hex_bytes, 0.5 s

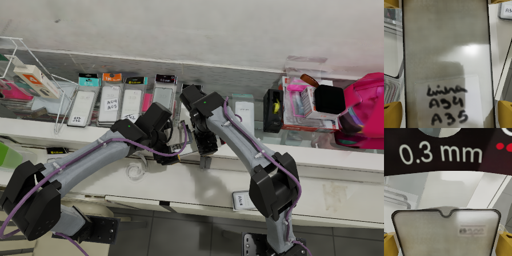R 47 796 264, 0 100 -2, 25 -2 -97, 74. L -50 791 239, 47 87 10, 22 -1 -98, 74. Camera 879, 1 93 36, 100 -1 0

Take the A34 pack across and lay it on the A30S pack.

800800800800800800477800800800800800800000
